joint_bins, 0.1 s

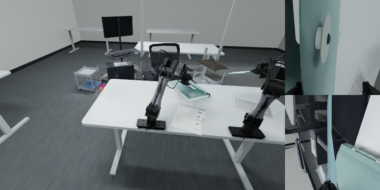R joints -36 75 70 -35 -47 59, 353 -412 300, 86 28 -43, -42 -12 -90, 1. L joints -26 126 92 -7 31 -70, 477 -25 112, 34 -75 -56, 30 -48 83, 39. Camera -690 295 715, 83 9 -55, 11 -99 0

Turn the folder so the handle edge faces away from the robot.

128 128 128 128 128 128 0 128 128 128 128 128 128 95
